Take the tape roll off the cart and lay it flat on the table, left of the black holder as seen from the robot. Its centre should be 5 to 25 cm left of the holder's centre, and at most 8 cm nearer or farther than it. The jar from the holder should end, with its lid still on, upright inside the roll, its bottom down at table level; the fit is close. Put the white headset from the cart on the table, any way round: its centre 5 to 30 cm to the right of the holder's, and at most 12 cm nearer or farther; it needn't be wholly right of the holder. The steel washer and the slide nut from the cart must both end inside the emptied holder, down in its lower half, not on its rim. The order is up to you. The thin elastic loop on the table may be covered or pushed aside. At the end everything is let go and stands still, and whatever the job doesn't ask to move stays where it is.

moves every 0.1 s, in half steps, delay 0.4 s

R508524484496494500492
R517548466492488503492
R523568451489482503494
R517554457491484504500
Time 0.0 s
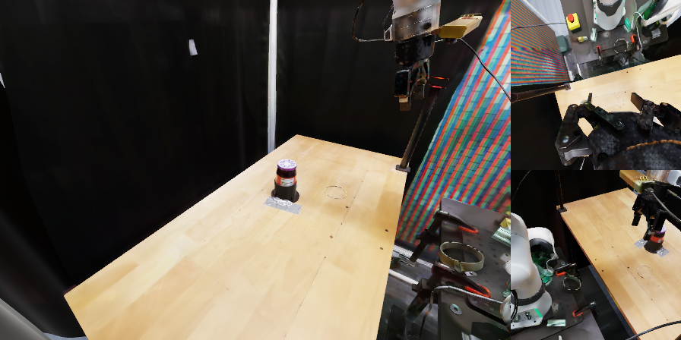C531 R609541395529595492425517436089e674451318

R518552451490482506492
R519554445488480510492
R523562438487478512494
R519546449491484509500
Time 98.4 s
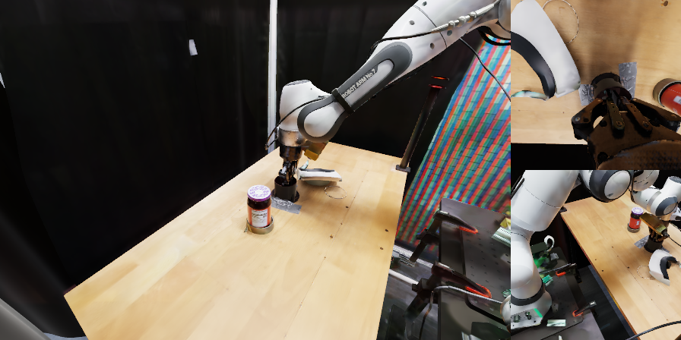C531 R530613404500600498450498414011e621485359

R493508501
R496504500
hold
hold
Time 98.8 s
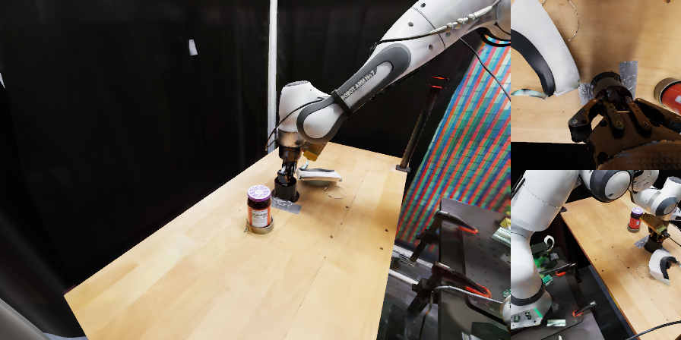C531 R529614404500600499450499413025e620486359

hold
hold
hold
hold
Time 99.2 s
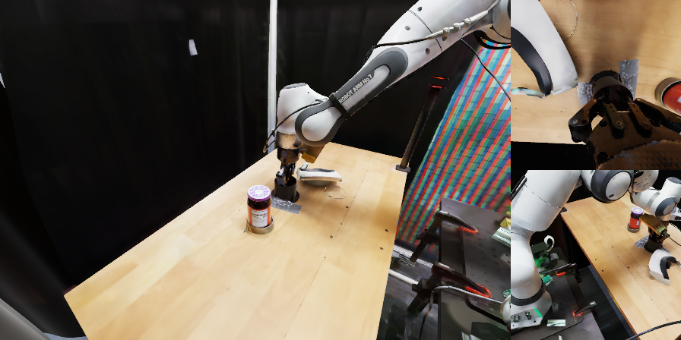C531 R528615404500600500451500413025e619487359

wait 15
R503462499
R503424499
R507388495500500500514
R510364489500500500514
R520366479499500502536
R529378470499500502527
R537390463496500503540
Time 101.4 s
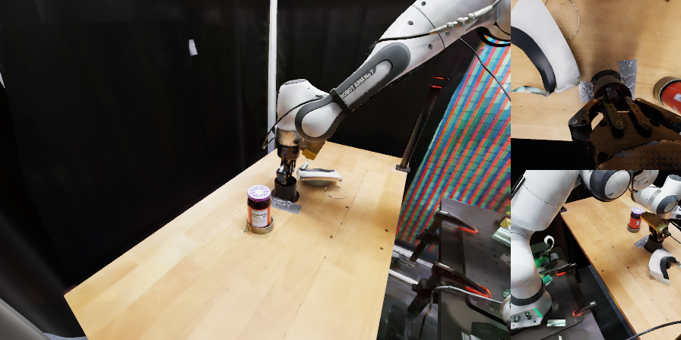C531 R528610405501600500450500413026e620485358

R541398460496500503540
R533430467495500502535
R522462475495500502526
R513488484495500502518
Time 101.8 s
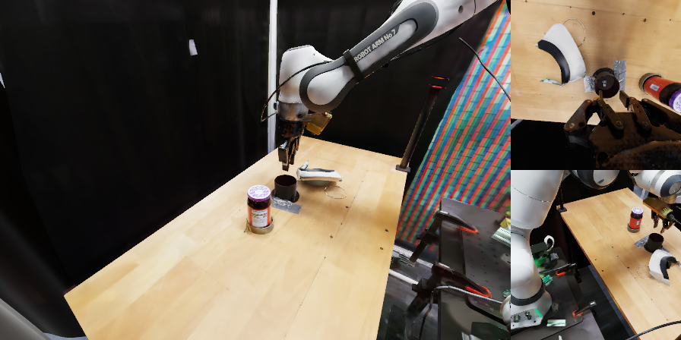C531 R529590404501600502451502413050e627476354

R505504487495498502509
R501508489
R498504490
R496502494
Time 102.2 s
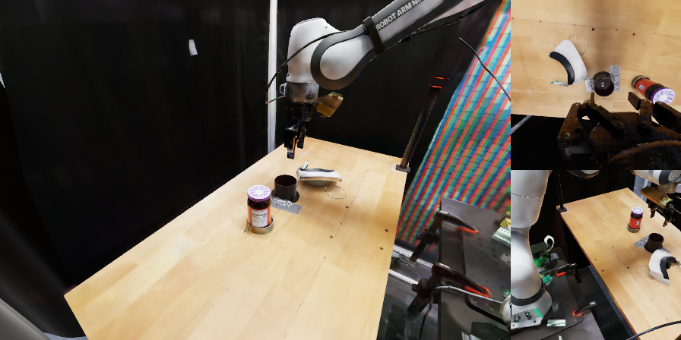C531 R533579401501600502450502414084e632469349

R496498498
R496498500
hold
R497498501
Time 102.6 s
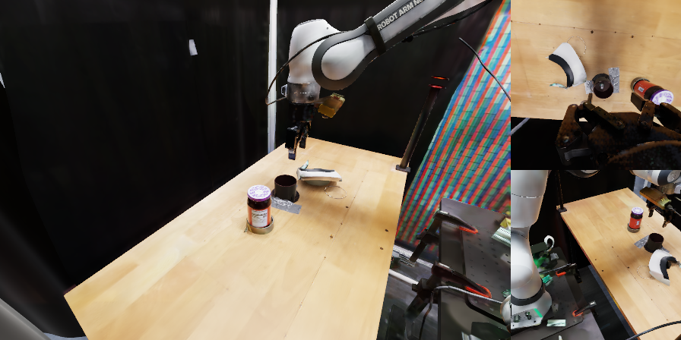C531 R534580400501600500450501414089e633468349

hold
hold
hold
hold
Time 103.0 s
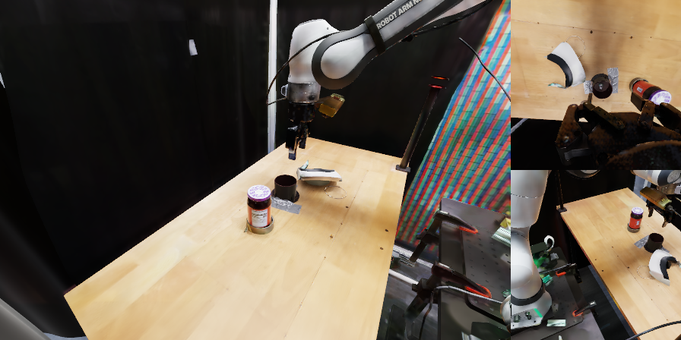C531 R534580399501600499451500413089e633468349

hold
hold
hold
hold
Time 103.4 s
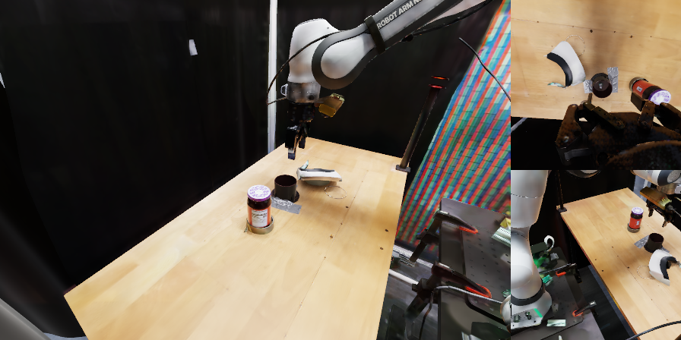C531 R534580399500600499451500413089e633468349

hold
hold
hold
hold
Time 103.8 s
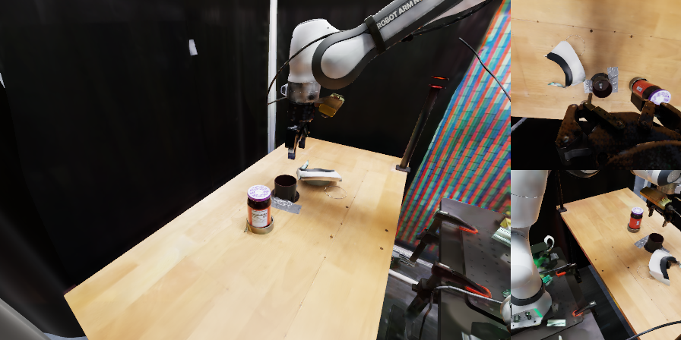C531 R534580399500600500451500413089e633468349

hold
hold
hold
hold
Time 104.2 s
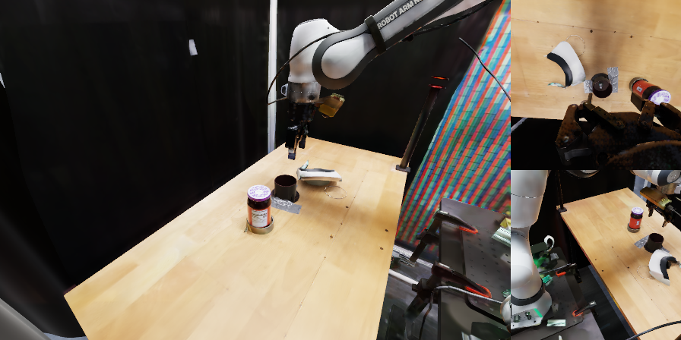C531 R534580399500600500451500413089e633468349

done
